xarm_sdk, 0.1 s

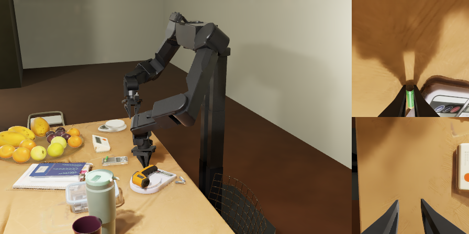R 403 -144 131, 8 42 -91, 100 1 9, 29. L 437 219 15, -4 18 -98, -84 53 13, 9. Base. Camera 833 1705 817, -32 -88 -34, -94 34 0
right.set_servo_cartesian([402.6, -144.3, 130.8, 174.3, -24.5, 92.7])
right.set_gripper_position(247)
left.set_servo_cartesian([437.2, 218.8, 15.1, 172.3, 7.7, -123.3])
left.set_gripper_position(80)
base.move(0.0, 0.0, 0.0)

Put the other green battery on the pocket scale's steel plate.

right.set_servo_cartesian([402.6, -144.4, 130.7, 174.3, -24.5, 92.7])
right.set_gripper_position(257)
left.set_servo_cartesian([435.5, 218.8, 17.1, 171.8, 7.7, -122.9])
left.set_gripper_position(23)
